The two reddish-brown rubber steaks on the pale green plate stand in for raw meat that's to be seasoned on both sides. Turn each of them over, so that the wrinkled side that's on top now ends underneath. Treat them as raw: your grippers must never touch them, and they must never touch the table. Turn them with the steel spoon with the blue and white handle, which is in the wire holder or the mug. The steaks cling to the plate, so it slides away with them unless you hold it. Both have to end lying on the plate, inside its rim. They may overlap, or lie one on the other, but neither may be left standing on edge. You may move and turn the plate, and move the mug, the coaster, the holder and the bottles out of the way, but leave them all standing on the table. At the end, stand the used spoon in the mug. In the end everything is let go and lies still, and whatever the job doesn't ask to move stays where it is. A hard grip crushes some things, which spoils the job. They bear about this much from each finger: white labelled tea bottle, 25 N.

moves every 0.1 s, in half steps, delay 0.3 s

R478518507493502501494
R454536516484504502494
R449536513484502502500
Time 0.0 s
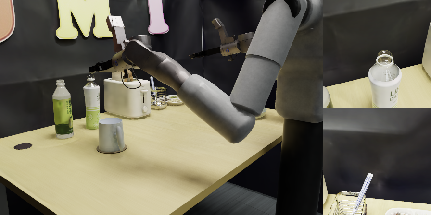C514 R538529627418527551553501585070e643556550 L447533521446527580583503555071e543551428

R449534513484502502493
R445536518481502502494e460486517
R450534514483502501500e468486521
R451532519486504501493
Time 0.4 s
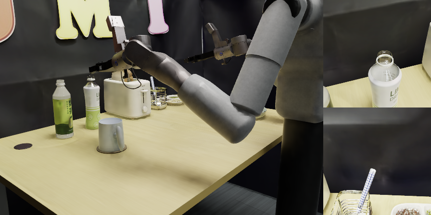C514 R530536630419531550555510583063e636555551 L447533521446527580583503555070e543551428

R445536518484504502493
R450534514484502502495
R451532516484504502493e470480524
R451534519484504502494e472478530
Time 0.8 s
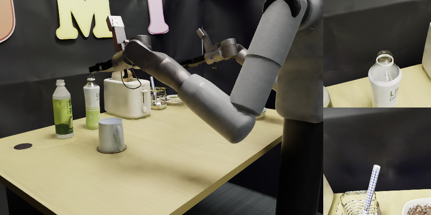C514 R519545634420536548557521580054e629553553 L447533521446527580583503555070e543551428

R454534516487502500500
R473516511493502501500
R475512507491502502493
R476514509491502502493e492486525
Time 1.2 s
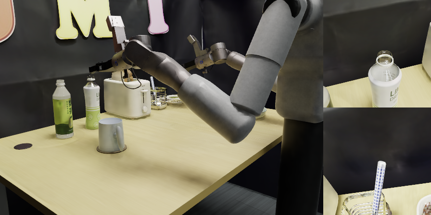C514 R511552637421541546559530575047e623549556 L447533521446527580583503555070e543551428

R476514509493500501495e495486529
R483512511496500498500
R485508507
R485506504496502501500
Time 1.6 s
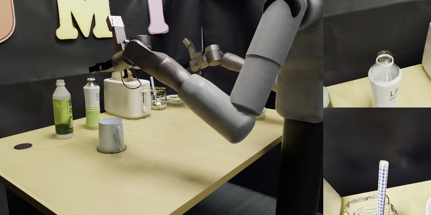C514 R506555638421542544559535573041e619547559 L447533521446527580583503555070e543551428

R487506503
R487506503496500501500e502490522
R487506503496500501500e506490526
R493504508
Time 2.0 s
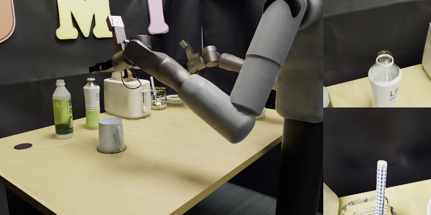C514 R503557639421544543560536572041e618545561 L447533521446527580583503555070e543551428

R495500504
hold
hold
hold
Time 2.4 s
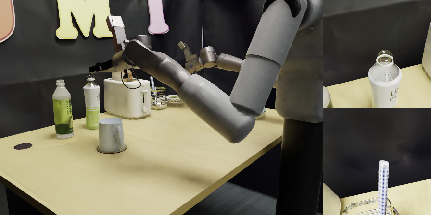C514 R502559640421545543560538571041e618543564 L447533521446527580583503555070e543551428

R477508516500500503492
R455518533502500506492
R460518530502500503494
R459518522500500500494
R450520524500500500495
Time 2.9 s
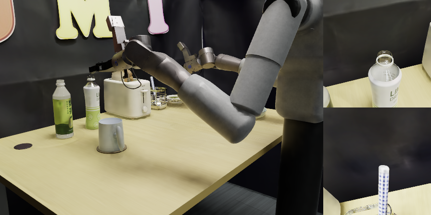C514 R498560643420542543559539571034e615540566 L447533521446527580583503555070e543551428

R455522518499500498495
R465516510
R480506503500500500473
R492500499500500500474
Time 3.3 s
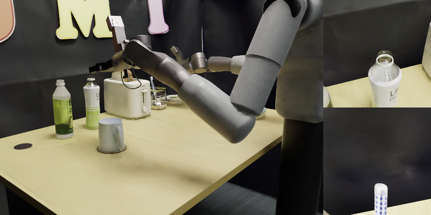C514 R490565648420542543559539571028e608532570 L447533521446527580583503555070e543551428

R496500498500498500485e503496507
R499502498500498500490e503498507
R501500502502500499490
R501500502502500499490
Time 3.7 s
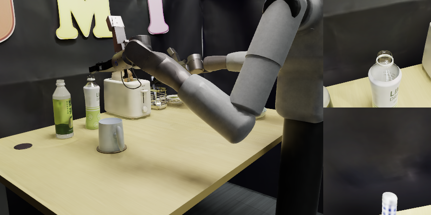C514 R487566648420542543559540571011e604527571 L447533521446527580583503555070e543551428

hold
hold
R500488503504500502490
R498474507511500504490
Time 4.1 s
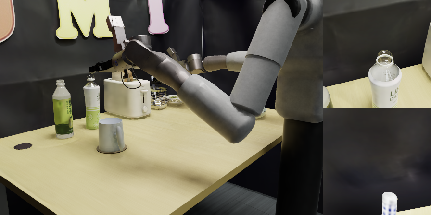C514 R487566649420542543559539571011e605527572 L447533521446527580583503555070e543551428

R497434505519498505490
R494406499523494507490
R494388492523488510490
R499392486518484506490e530506525
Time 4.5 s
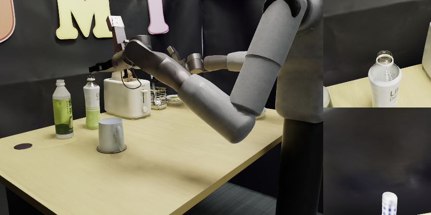C514 R487560649419538545558535574011e606528572 L447533521446527580583503555070e543551428

R506398475515480506490e538506531
R511400466515476506490
R517436466510478503490
R517466473504484502490
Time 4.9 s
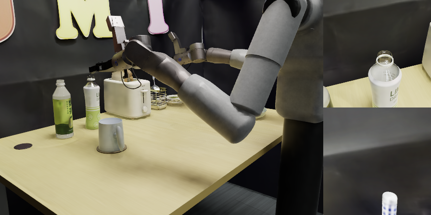C514 R486538646413528540547528583011e611530575 L447533521446527580583503555070e543551428

R517488479501490502490
R512490483501492502490
R509492485503492500490
R508490488503494500490
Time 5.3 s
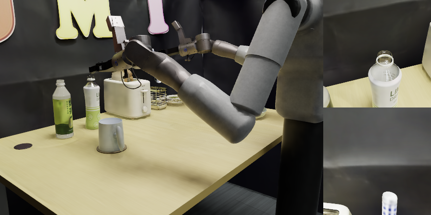C514 R489529640408525530536525590011e617532579 L447533521446527580583503555070e543551428

R508492488500494500490
R507492487500494500490
R507492489501494502490
R507494492
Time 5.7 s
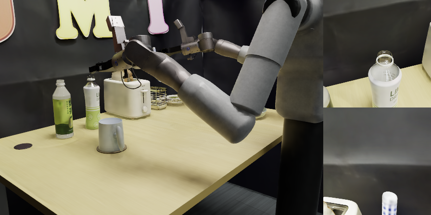C514 R490528637407524526532525592011e620533579 L447533521446527580583503555070e543551428

R503498498
hold
hold
hold
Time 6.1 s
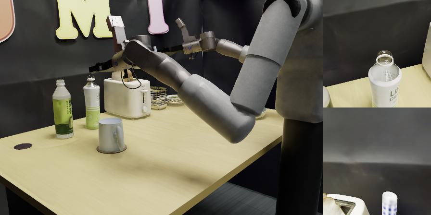C514 R491527636406524524529525592011e622533580 L447533521446527580583503555070e542550428

R522500480506494495490 L525504518498510497494
R542502459514486492490 L550506534495520494495
R549504453517484492490 L561504541493522495500
R549510456517484492490 L558504541495522497494
R549512453517484492490 L563504544493524495494
R549514456515486490490 L560506539493524495500
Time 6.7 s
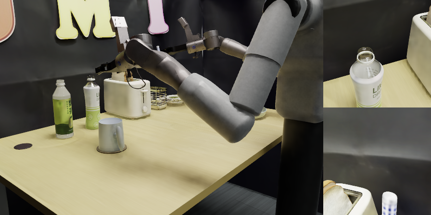C514 R497526629405526518523517596011e629535581 L454534526455531584588501547066e541550427

R545516454515484490490 L559502542495524497494
R543516455515484490490 L559506542493524495495
R543518458515484490490 L559506542493522495500
R540520458517484492490 L558506541493522495495
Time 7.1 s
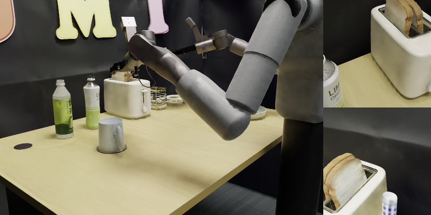C514 R506528620405530511513505599011e640537583 L467536535471536589595499531058e538548426

R540524458518484491490 L562506543493524495495
R539524459515484490490 L557506539493522495500
R537524460515484490490 L558506541493522495494
R537528460515484490490 L561506541493524495494
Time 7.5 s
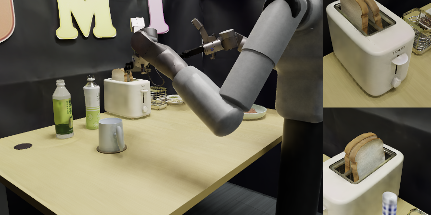C514 R514532611406535504502494600011e650536586 L479537543488541590599496515052e534545428

R534530460515484490490 L560504539495524494500e468480515
R533532461515484490490 L557506539493522495494
R532534459517484492490e533494499 L558508541492522496495
R531534462515484490490e530494499 L558506541493524495500
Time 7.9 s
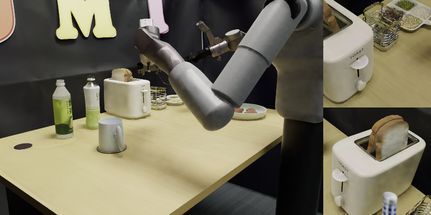C514 R521537603409541497490484598011e658534587 L492538551504545589600492499046e529543431

R530536461515484490490 L559504542495524494494
R528536465515484490490 L558506543493522495495
R526540462515484490490 L559506542493522495500
R525542464515486490490 L559506542493524495494
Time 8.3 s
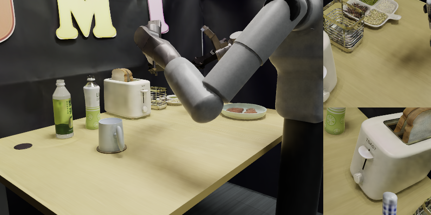C514 R527543596412547492478473594011e664532588 L503540558520548585598488483039e524539436

R524544463514484492490 L559506542495524494494
R522542467514484492490 L554504539496520495500
R515528480508490494490 L533502525496512498500e484482525
R507510489 L527500522496512498495e483480521
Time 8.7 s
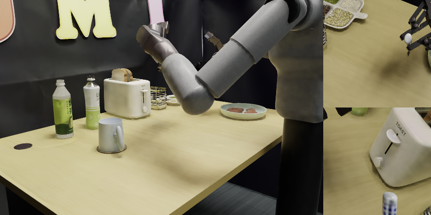C514 R532551588416553488466466587011e668529588 L516542566536551578593483468031e520536444

L525502518497512500495
L526502520499510498500
L524502517499508498500
L518502513499508498500
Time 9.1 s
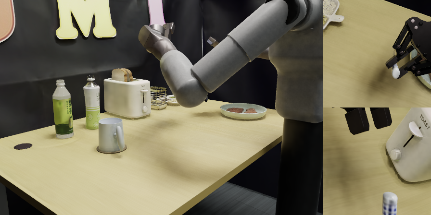C514 R534554585418555486461464585011e669528589 L522542571544552573590480460027e518534450

L514500512499506498500
L512500511499504498500
L513500510499504498500e489484509
L515502509497506500500e488482507
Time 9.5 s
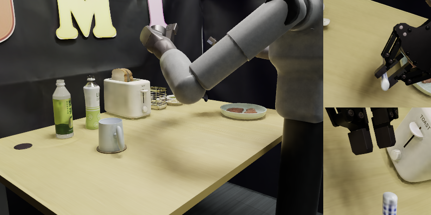C514 R534554585418556486461464585011e669528589 L526543574548552570587478456026e517532453

L508504507
L504500505
hold
hold
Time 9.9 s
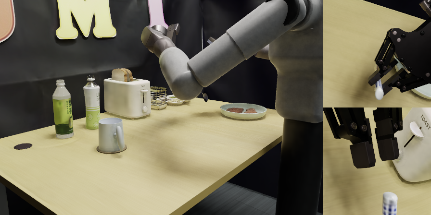C514 R534554585418556486461464585011e669528589 L529543575551553568586477454026e516530455

hold
L515514522500500500495
L529530543500500500495
L530528538
L524524527
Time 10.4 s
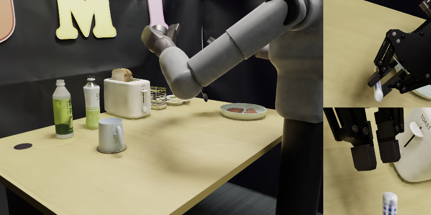C514 R534554585418556486461464585011e669528589 L529544577550553568586477454025e516530457

L518522526
L521520519
L513514510
L504508505500500500478
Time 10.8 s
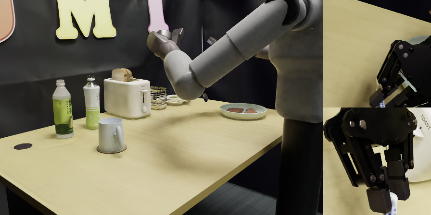C514 R534554585418556486461464585011e669528589 L534548584551553568586478454022e519532462

L501504502500500500478
L500502500500500500489
L502502499499500498491
L502502499499500498491
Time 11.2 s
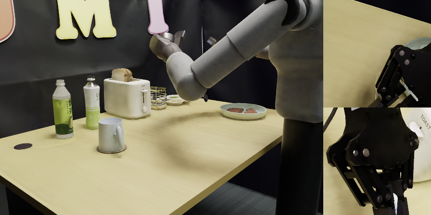C514 R534554585418556486461464585011e669528589 L536550585551553568586477454010e520533463

L502502499500500500491
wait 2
R501500502500500500514
R500502503500500500514
R526486507500500500512
R550470511
R560462514
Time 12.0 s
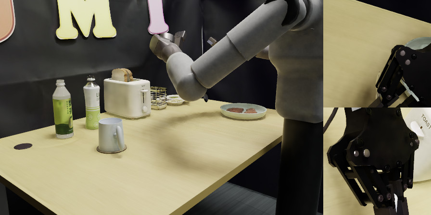C514 R534554585418556486461464584022e671527589 L536550585551553568586477454010e520533463

R562486520496504488500
R564506526490508475500
R563516537488510472500
R558516541488508472500
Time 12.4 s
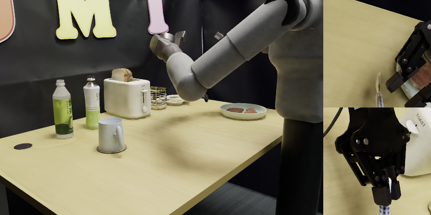C514 R545549588420558486460466585024e678521590 L536550585551553568586477454010e520533463

R538512531493506482500
R535512531492508483500
R549520535487508477500
R539516536491508482500
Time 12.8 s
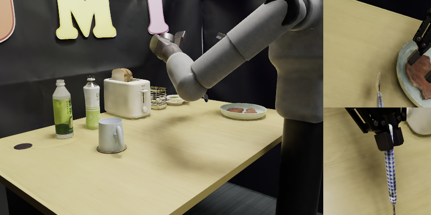C514 R556553594431571485460481590024e682515591 L536550585551553568586477454010e520533463

R539516536492508483500 Le493492498
R550522534488508479500 Le493492498
R544518536489508480500
R543518538491508482500
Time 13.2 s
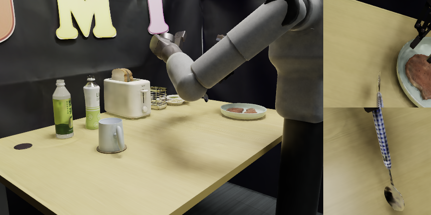C514 R564557599440578481463493593024e683512592 L536550585551552568585477454010e520533463

R548522541488510479500
R544520539489508480500
R541520539491508482500
R544520539489508480500
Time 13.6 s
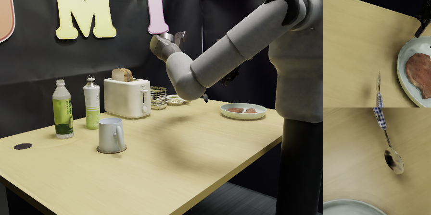C514 R574562606452585478468507595024e683509593 L536550585551553568586477454010e519532463

R542520536491508482500
R520510522495506491500
R517508515497504493500
R520510515495504491500e495480509
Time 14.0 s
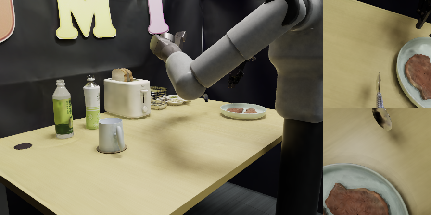C514 R583566614462589474474517595024e681508595 L536550585551553568586477454010e519532463

R519510518493504491500e495476509
R519506521497504493500
R514502517498504494500
R513504510498502494500
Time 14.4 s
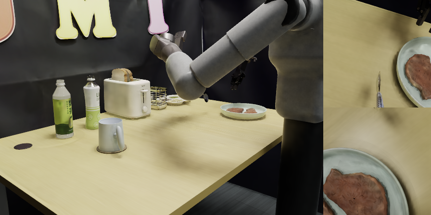C514 R587569616467590471478522595024e680506596 L536550585551553568586477454010e519532463

R510504510496502495500
R509504508
R507504509498502497500e497482505
R507504505e498478507
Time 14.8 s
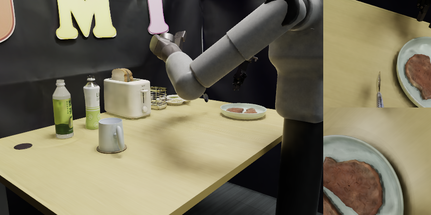C514 R590569619470591470481525595024e680504597 L536550585551553568586477454010e519532463

R505500509
R501496504
hold
hold
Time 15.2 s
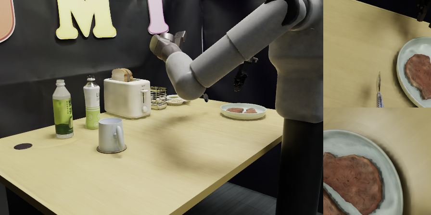C514 R591570620471591469482526595024e679502597 L536550585551553568586477454010e519532463

hold
R495528504500502500495
R489556506500502500495
R488574502498500497495
R489574499
R492556496
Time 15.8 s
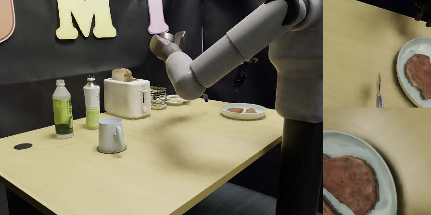C514 R590575621470591471483525595020e678503597 L536550585551553568586477454010e519532463

R495540491
R496530488e496500501
R496530488e496498501
R498518494500500500482
